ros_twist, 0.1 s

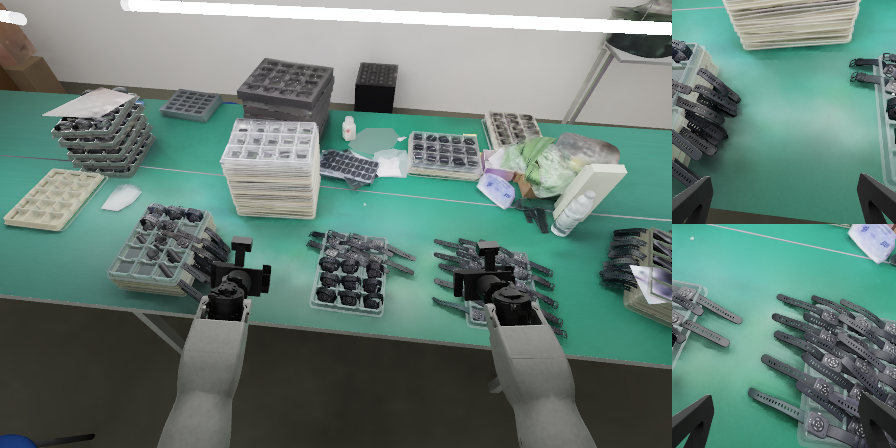R 589 -291 267, 77 -7 -63, 1 -99 12, 90. L 597 291 273, 78 9 -63, -2 -99 -16, 89. Base. Camera 158 59 1001, 63 0 -78, 0 -100 0

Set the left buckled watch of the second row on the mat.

right_twist: {linear: {x: 0.000, y: 0.000, z: 0.000}, angular: {x: 0.00, y: 0.00, z: 0.00}}
right_gripper: {position: 0.089}
left_twist: {linear: {x: 0.000, y: 0.000, z: 0.000}, angular: {x: 0.00, y: 0.00, z: 0.00}}
left_gripper: {position: 0.090}
cmd_vel: {linear: {x: 0.047, y: -0.011}, angular: {z: 0.00}}
